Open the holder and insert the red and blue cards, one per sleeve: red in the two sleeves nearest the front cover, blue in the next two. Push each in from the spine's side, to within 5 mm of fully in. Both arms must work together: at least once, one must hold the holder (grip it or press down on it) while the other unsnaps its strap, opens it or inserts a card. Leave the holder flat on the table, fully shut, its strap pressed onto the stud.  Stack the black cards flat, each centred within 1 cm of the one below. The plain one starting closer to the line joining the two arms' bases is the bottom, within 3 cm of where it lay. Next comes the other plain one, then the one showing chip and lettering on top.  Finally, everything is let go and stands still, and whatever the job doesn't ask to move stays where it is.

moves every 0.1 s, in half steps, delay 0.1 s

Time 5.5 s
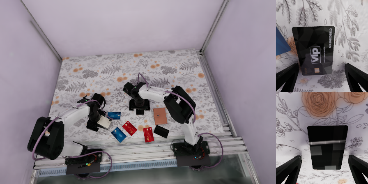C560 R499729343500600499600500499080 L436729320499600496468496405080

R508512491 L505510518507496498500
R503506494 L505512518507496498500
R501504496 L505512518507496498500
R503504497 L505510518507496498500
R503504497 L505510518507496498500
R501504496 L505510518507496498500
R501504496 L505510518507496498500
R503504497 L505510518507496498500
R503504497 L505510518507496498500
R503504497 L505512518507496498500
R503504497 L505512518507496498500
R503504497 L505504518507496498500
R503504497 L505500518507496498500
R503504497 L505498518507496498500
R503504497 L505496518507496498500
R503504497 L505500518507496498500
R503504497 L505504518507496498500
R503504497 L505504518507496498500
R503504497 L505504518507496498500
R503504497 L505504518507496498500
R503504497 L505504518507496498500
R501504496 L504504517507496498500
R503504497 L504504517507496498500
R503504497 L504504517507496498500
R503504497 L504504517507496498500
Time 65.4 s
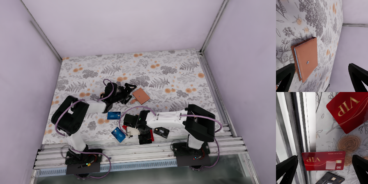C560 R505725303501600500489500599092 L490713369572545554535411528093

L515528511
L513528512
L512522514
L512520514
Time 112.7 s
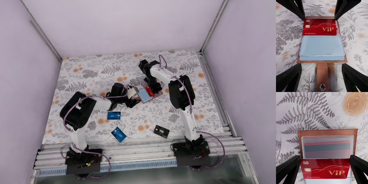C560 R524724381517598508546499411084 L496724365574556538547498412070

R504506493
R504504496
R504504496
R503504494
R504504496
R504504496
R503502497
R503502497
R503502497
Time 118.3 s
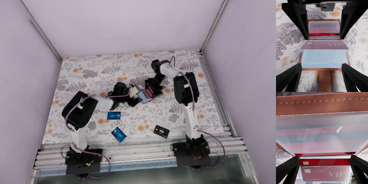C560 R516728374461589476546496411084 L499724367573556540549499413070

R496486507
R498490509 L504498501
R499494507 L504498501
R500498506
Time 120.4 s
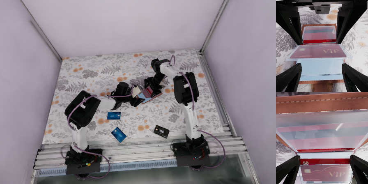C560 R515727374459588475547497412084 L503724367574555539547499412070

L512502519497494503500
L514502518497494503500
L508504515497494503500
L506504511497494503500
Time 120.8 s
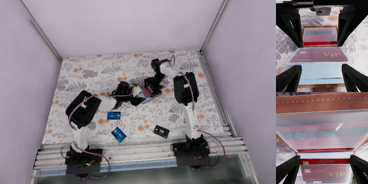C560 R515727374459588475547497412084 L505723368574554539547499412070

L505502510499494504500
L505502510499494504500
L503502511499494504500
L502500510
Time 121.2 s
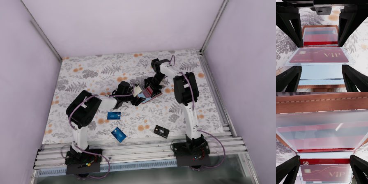C560 R515727374459588475547497412084 L505724369573555539548499412070

L502500507
L500496506
L502496504
L502496504
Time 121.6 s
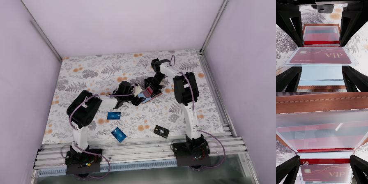C560 R515727374459588475547497412084 L505724369572557540549499413070

L502496504
L502494504
L501494501
L501494501
L501494501
L501494501
R499500499500500500514 L503494503
R500500500500500500510 L504494504
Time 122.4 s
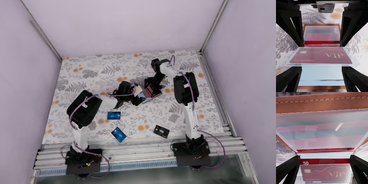C560 R515727374459588475547497412084 L505725369572557540550498413070

R500500500500500500508 L506492505
L504498501
R501494501 L500506494
R504490501 L498510493
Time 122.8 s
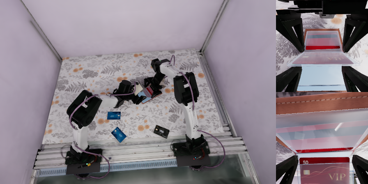C560 R515727374459588476547497412092 L506722371572555542550499414070

R513470506 L495512493
R520450510 L495512493
R541428518506492503500 L495510493
R561418523510482501500 L495510493
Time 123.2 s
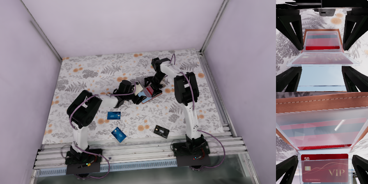C560 R515725375459588475547497412092 L506722371572555542550499414070

R594418515521456503500 L500510494
R618416510531434504500 L503508497
R625432470538412505500 L514500505
R620440439544398508500 L527494511
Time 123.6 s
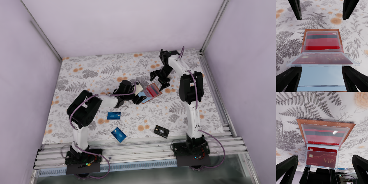C560 R529714381461590479561508421092 L507722371573555542550499413070

R598454395547390508500 L538488518
R582466374547388508500 L539490519
R548486373547384508500 L538502518493500505500
R524498390551382509500 L533510517490498505500
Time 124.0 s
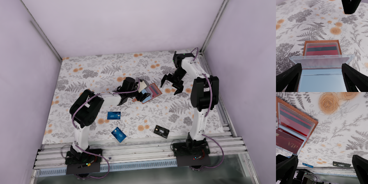C560 R545708364467592478588522459092 L514717375574552542549501413070

R472510409551380509500 L532522515489498506500
R424518420550380507500 L532526515489498506500
R378520429548378506500 L516526506492498506500
R361522433544382505500 L498524496492498506500
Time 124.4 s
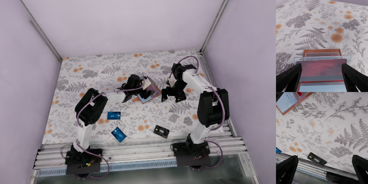C560 R542708345475595481595528517092 L520717378574553542549501413070

R367522438540390504500 L456520474492498506500
R373522441537398504500 L426516457493498505500
R371522440534400504500 L398510445493500505500
R367520436533398503500 L389474456
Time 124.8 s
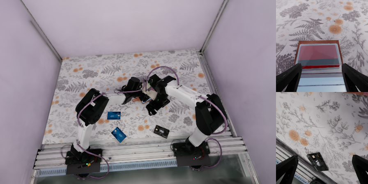C560 R520711332484598485568522570092 L516724373571559539549498413070

R362522432530394500500 L396440492510502492500
R357526435527392497500 L401446508510504492500
R353526439525392499500 L410456519508506494500
R351524438524392497500 L412470517504508496500
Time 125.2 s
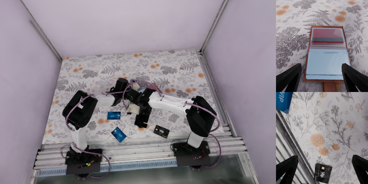C560 R503713320490599489527513595092 L501720372570558541552497415070

R352524434521390498500 L414476514503510497500
R355524428520388493500 L417478508500512500500
R375528430515394489500 L418478504499512499500
R395532434513402485500 L420474505499512499500
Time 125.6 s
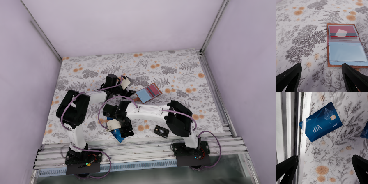C560 R474716307493600496467501594092 L486718379570556544554499416070

R433542452509424484500 L438470503500512497500
R460550467506444484500 L455466502501512499500
R491548483504466487500 L478466494503512497500
R501542493502480491500 L492470488501512496500
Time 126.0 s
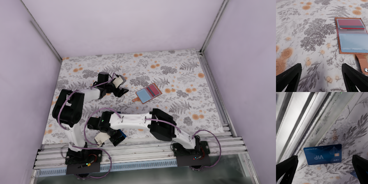C560 R462722300498600499435499576092 L476718382570557543553498415070

R501526496501488496500 L496472486501510496500
R501522496501492496500 L497472489501508496500
R503522494501494496500 L497470492501506496500
R503522494501494496500 L495470493503506497500
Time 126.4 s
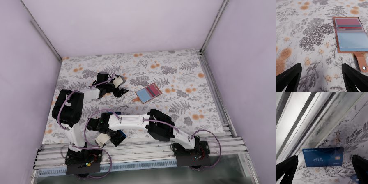C560 R462723300500600500432500573092 L476718381571557541551498414070

R501522493500496494500 L497472494503504497500
R501522493500496494500 L498480496
R501520493 L500494497
R500514494 L500506497
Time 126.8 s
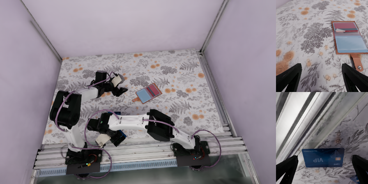C560 R462724300501600500431500573092 L475713381573555541549499413070

R498504496 L499508499
L499508501
R496496502 L499506501
R497496500 L499506501
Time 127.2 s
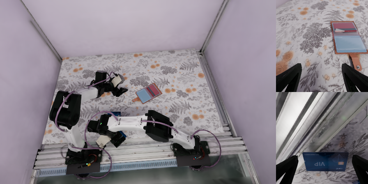C560 R462726299503600500430502572092 L475713380573555540549498413070

R497496500 L499506501
R497496500 L500506500
R499496501 L500506500
R497496500 L500506500
R497496500 L500506500
R499496501 L499506501
L500506500
L499506501
L500506500
R500502500500500503500 L499504501
R501506501 L500504500
R501510501 L500504500
R504514501 L500506500
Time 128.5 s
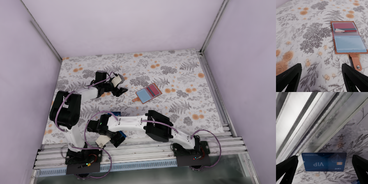C560 R462726299502600500430501572092 L475713380573555540549498413070

R506514500 L500504500
R506514500
R507514501
R508514500
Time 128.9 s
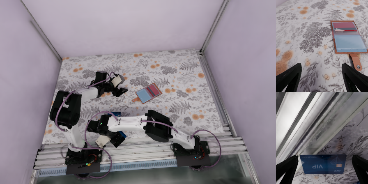C560 R461727299501600500430500572092 L475714380573556540549498413070

R508516500
R508516500
R508518500
R508520500
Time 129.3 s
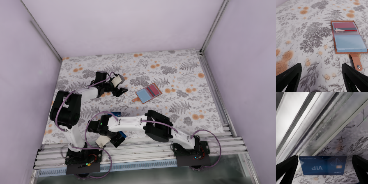C560 R461728299500600500430500572092 L475714380573556540549498413070

R510520501
R510518501
R511516499
R511516499
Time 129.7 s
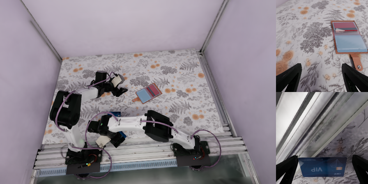C560 R461729299500600500430500572092 L475714380573556540549498413070

R511514499
R508512500
R504506501
R503504500
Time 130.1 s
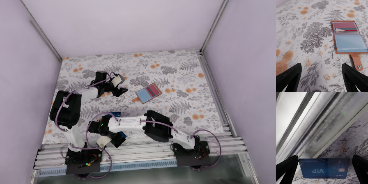C560 R462730299501600500430500572092 L475714380573556540549498413070

R503504500
R504504501
R504504501
R503504500
R503504500
R503504500
R504504501
R504504501
R504506501501500499477
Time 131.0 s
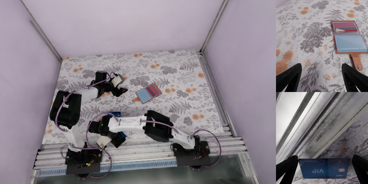C560 R462730299500600500430500572092 L475714380573556540549498413070

R504506501501500499477
R504504498500500497485
R508504497498500496486
R508502497498500496486
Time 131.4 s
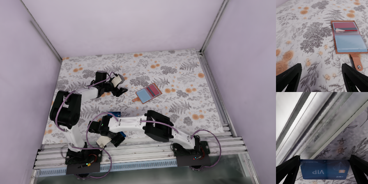C560 R461730300499600502430498571084 L475714380573556540549498413070

R508500497498500496486
R507490498
R506480497
R506470497
R506458497
R504460498
R496460499
R486464501502502507490
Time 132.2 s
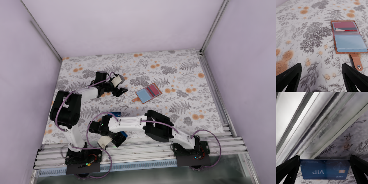C560 R464729299504600501430502571084 L475714380573556540549498413070

R480464501502502510490
R479466502502502510490
R479466502502500510490
R479468502502500510490
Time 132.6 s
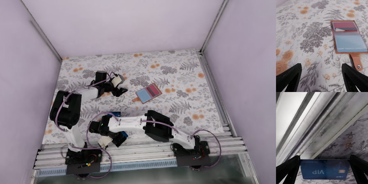C560 R464729299504600501430503571084 L475714380573556540549498413070

R486474501500500508490
R493482499
R497486500
R497486500
